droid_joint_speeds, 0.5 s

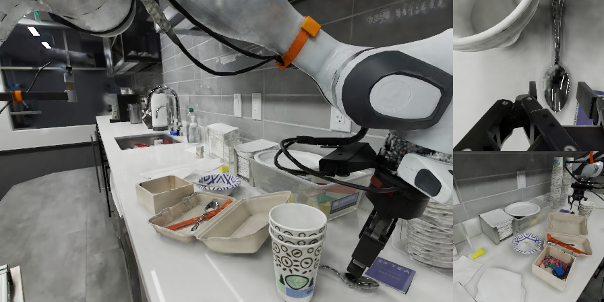R joints -27 40 -15 -85 21 110 31, 543 -368 54, -5 28 -96, 99 17 0, 49. Camera 138 -513 337, 63 74 -23, 76 -65 -3

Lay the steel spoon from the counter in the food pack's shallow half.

[0.01, 0.04, 0.01, -0.03, 0.02, 0.07, -0.01, 0.44]
